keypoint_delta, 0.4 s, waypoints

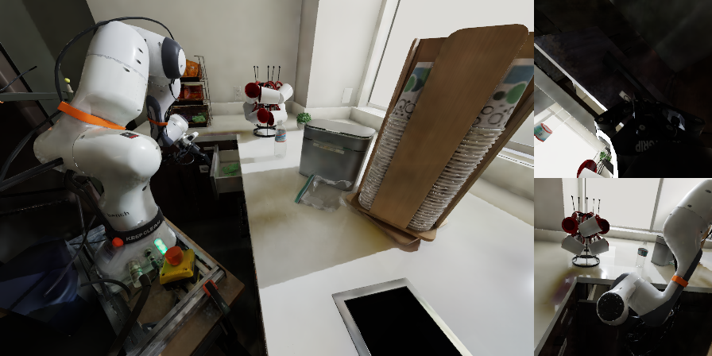R -329 511 906, 66 75 -4, -57 54 62, 2. Camera 412, 0 55 84, 100 -1 0

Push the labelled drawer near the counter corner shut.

R596487515500500510504496503
